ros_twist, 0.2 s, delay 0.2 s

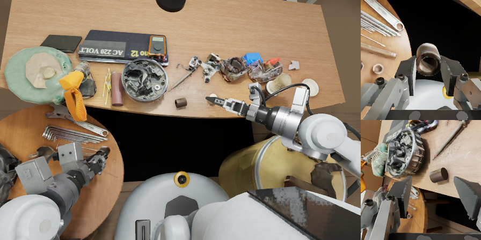R 365 -31 117, 47 68 -56, 12 -68 -72, 54. L 222 295 33, 49 -28 -82, 19 -89 42, 30. Camera 149 201 705, 25 -21 -95, -5 -98 20

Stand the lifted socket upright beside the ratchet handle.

right_twist: {linear: {x: 0.008, y: -0.047, z: -0.033}, angular: {x: -0.56, y: -0.33, z: 0.15}}
right_gripper: {position: 0.055}
left_twist: {linear: {x: -0.023, y: 0.117, z: -0.091}, angular: {x: 0.09, y: 0.42, z: 0.38}}
left_gripper: {position: 0.018}
